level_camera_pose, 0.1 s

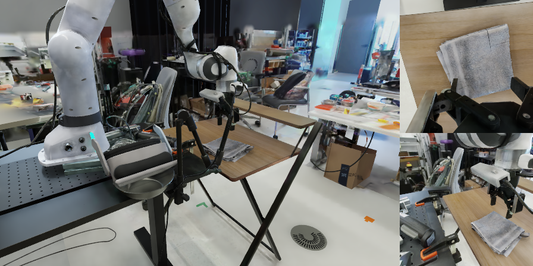R 117 376 1027, 2 100 -2, -54 3 84, 88. Camera 493, 0 36 93, 100 0 0
R529594507502600498446503584088

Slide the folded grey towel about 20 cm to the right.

R527592506501600500444501583088
